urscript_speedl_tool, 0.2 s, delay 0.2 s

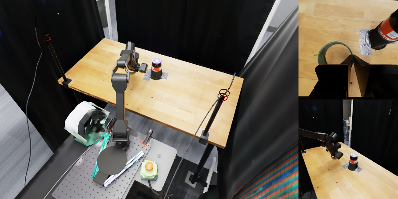R -97 941 1044, 15 88 45, 95 -1 -31, 2. Camera 1031, 0 77 64, 100 0 0

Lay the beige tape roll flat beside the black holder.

speedl(in_tool([0.050, -0.027, 0.161, 0.00, 0.00, 0.00]), a=5)
rq_move(255)
